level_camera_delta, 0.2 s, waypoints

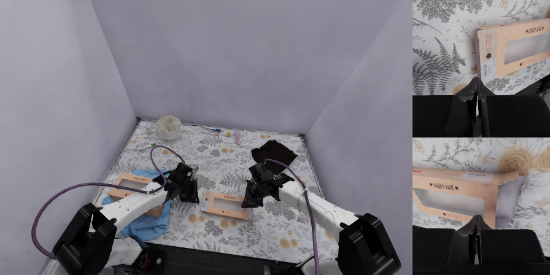R 193 743 261, -27 95 18, 93 30 -21, 0. L -15 742 278, 50 83 25, 86 -47 -20, 0. Camera 805, 2 75 66, 100 -3 0

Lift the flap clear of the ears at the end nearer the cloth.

R491495506501495508500 L494510505501494503500
